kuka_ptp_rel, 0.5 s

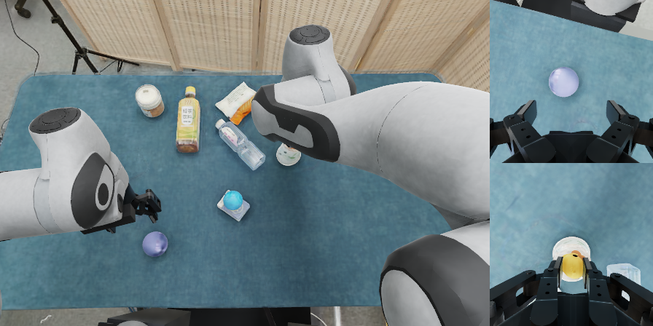R joints 7 22 10 -115 -8 129 116, 548 -96 108, -12 -8 -99, -65 76 1, 23. L joints 14 -21 -10 -163 -10 126 127, 280 260 139, -26 -9 -96, -35 94 1, 85. Camera 174 5 842, 37 3 -93, 10 -99 1

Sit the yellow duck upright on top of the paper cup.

R: PTP_REL {A1 -0.03, A2 0.00, A3 -0.02, A4 0.05, A5 -0.01, A6 -0.04, A7 -0.06}
R: GRIP(0.0)
